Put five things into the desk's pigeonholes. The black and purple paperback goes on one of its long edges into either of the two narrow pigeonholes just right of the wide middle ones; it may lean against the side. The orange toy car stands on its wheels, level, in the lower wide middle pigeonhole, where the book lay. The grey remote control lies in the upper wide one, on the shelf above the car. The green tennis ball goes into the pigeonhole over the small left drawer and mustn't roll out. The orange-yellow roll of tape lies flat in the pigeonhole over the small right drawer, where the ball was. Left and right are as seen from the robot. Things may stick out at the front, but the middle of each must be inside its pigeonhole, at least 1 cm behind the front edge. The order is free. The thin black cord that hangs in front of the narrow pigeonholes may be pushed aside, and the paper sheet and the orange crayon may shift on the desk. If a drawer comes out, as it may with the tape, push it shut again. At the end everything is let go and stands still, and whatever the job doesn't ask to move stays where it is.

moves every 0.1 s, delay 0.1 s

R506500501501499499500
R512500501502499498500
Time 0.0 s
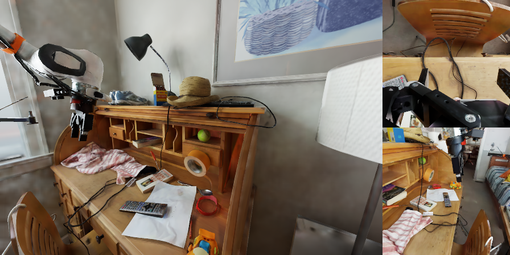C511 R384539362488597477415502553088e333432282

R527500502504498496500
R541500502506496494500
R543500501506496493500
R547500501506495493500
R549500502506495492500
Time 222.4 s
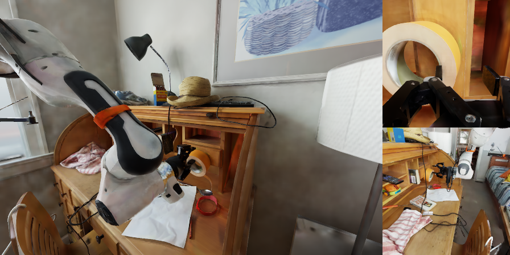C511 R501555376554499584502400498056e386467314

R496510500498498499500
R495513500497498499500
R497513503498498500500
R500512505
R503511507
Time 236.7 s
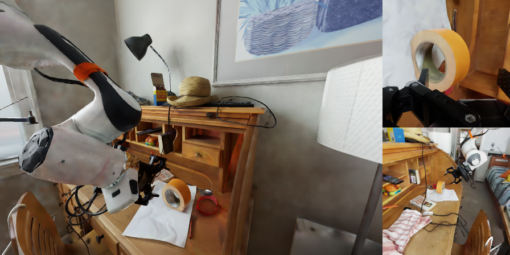C511 R473573351536567565535426557088e368447305

R517493507475503513500
R519494508475503512500
R522496507474504511500
R525499507473504511500
R525500508474503511500e507525535
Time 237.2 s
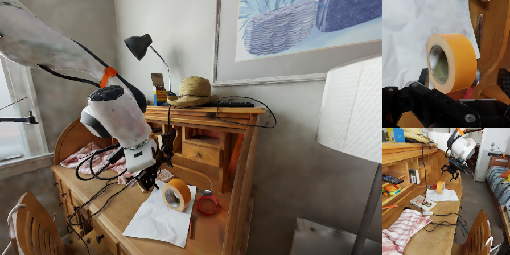C511 R473571354520589542545454576088e365448310

R524500506480503507500e508522528
R524499505482503506500
R523498504482503506500
R522496504482502506500
R522494507482502505500
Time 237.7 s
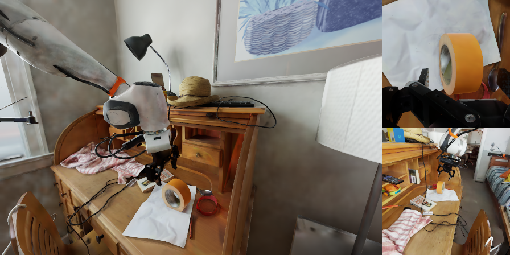C511 R475573356507598521550478584088e367454318

R522495509481501505500
R521495508484501503500
R521495506486501501500
R519495504488501500500
R517495502491502499500
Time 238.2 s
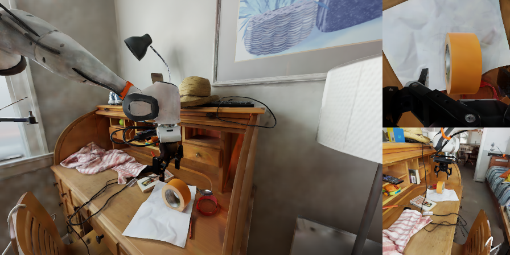C511 R476573358498600506551496586088e370461324

R516493502493502498500
R515493501495501497500
R514492500495501497500
R513491500496501497500
R511492501497501497500
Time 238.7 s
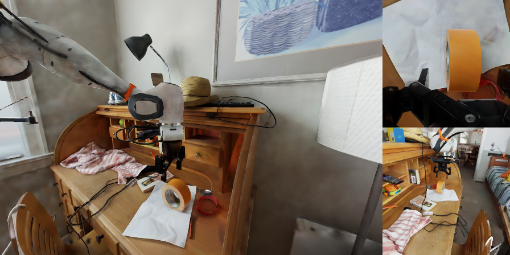C511 R478573358498600501552500586088e372464326

R507495502498501498500
R503499501
hold
hold
hold
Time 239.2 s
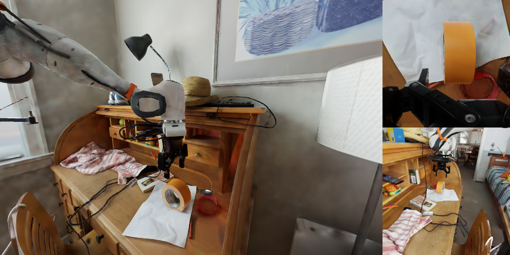C511 R481572359500600499553501585088e372465327

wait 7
R499505500
R499510500500499500500
R500519500
R501526501501498500500
R502528502
R503525503502498500500
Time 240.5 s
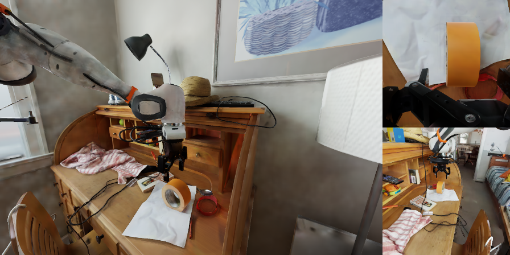C511 R480575358499600497552503585088e372467328

R504521504503498499500
R505517504503498499500
R505515505504498499500
R505514505504498499500
R505514504504498499500
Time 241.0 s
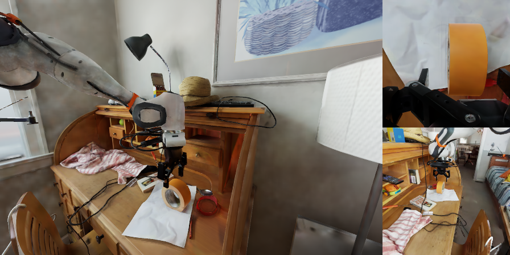C511 R480581358499600495552504585088e373470330

R505514504504498499500
R504514504504498500500
R504511504504498500500
R505509504504499499500
R505506505504499499500
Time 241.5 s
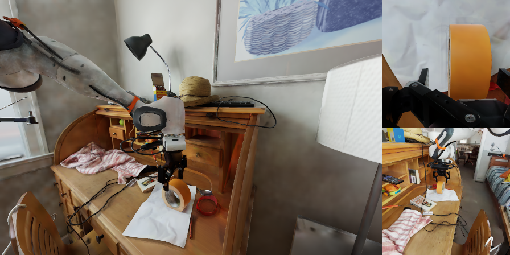C511 R480584358499600495551504586088e374471330

R505505505504499499500
R504505505504499499500
R504505505504499499500
R504504503503499500500
R502503501
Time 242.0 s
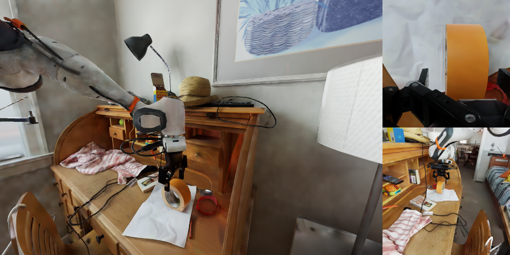C511 R481585359500600498551502586088e375471330

R502501501
R501500501
R501499502
R501499502
hold
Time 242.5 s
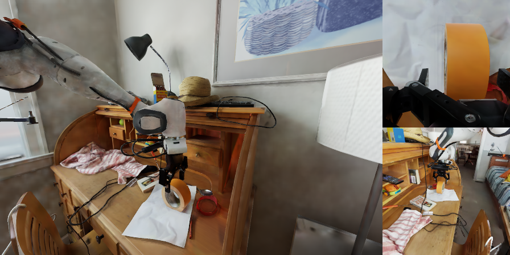C511 R481586359499600499551501586088e375472330

hold
hold
hold
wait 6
R499501500500500500460
R498503500500500500460
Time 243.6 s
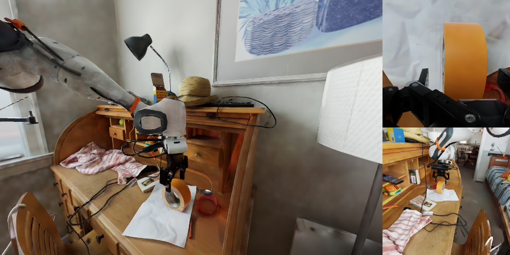C511 R481586359500600499551501586087e376472330

R499503500500500500460
R499502500500500500460
R499498500500500500460
R499494501500500500460
R499490501500500500460
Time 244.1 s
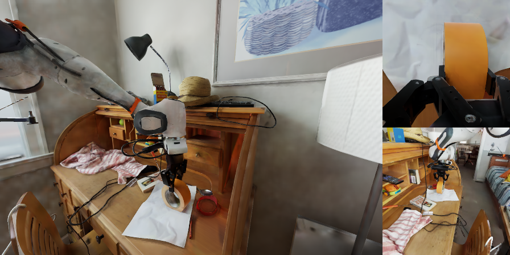C511 R481586359500600499551501586049e376472330

R499487500500500500460
R499487500500500500460
R498488499
R498489499
R497490499
